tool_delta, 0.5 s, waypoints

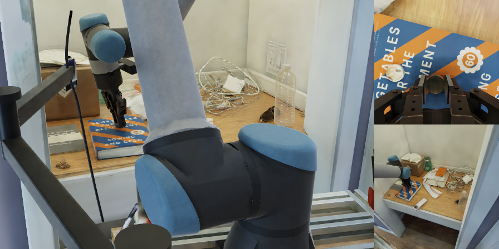R -196 438 1194, 17 98 10, 52 0 -86, 23. Camera 501, 0 36 93, 100 0 0

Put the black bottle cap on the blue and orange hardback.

R497499507500500499520
